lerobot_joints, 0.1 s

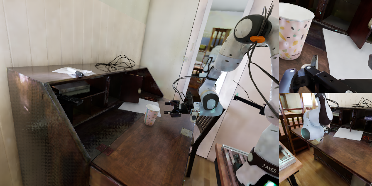R joints -44 25 -8 -143 116 104 -4, 467 -273 68, 96 18 -22, 24 -92 30, 88. Camera 353 587 434, 32 -89 -33, -91 -39 16
{"j1.pos": -43.9, "j2.pos": 24.5, "j3.pos": -8.4, "j4.pos": -142.7, "j5.pos": 115.6, "j6.pos": 104.2, "j7.pos": -4.0, "grip.pos": 100}

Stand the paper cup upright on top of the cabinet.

{"j1.pos": -43.8, "j2.pos": 21.3, "j3.pos": -5.9, "j4.pos": -150.6, "j5.pos": 117.1, "j6.pos": 102.3, "j7.pos": -0.3, "grip.pos": 100}
